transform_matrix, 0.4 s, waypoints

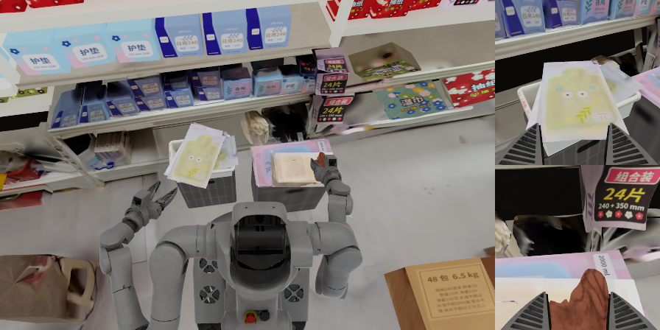R 485 -334 557, 79 -1 -62, -1 -100 1, 61. L 310 346 679, 80 -33 -50, -38 -92 0, 69. Camera -197 41 1818, 47 -2 -88, -3 -100 1
right matrix: 0.619 -0.005 0.786 0.485 0.003 -1.000 -0.009 -0.334 0.786 0.008 -0.619 0.557; gripper: 0.061
left matrix: 0.458 -0.385 0.801 0.310 -0.193 -0.923 -0.333 0.346 0.868 -0.002 -0.497 0.679; gripper: 0.069

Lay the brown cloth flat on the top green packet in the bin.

right matrix: 0.606 0.174 0.776 0.501 0.107 -0.985 0.137 -0.186 0.788 0.000 -0.616 0.607; gripper: 0.020
left matrix: 0.458 -0.383 0.802 0.310 -0.193 -0.924 -0.331 0.346 0.868 -0.003 -0.497 0.679; gripper: 0.070
